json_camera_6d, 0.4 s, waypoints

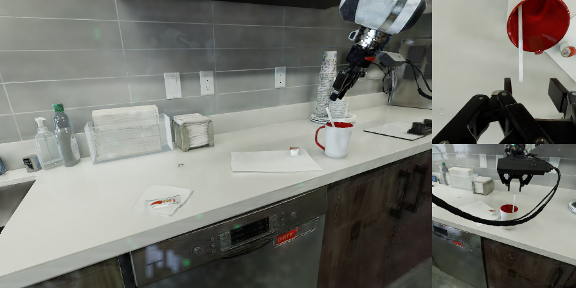R 424 -166 795, -22 78 58, -75 24 -61, 47. Camera 314, -5 -95 -31
{"arm": {"position": [0.424, -0.166, 0.795], "rotation": [0.619, 0.574, -0.537, -0.753, 0.237, -0.614], "gripper": 0.047}}

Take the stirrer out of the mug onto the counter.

{"arm": {"position": [0.418, -0.128, 0.820], "rotation": [0.612, 0.589, -0.528, -0.753, 0.230, -0.617], "gripper": 0.047}}
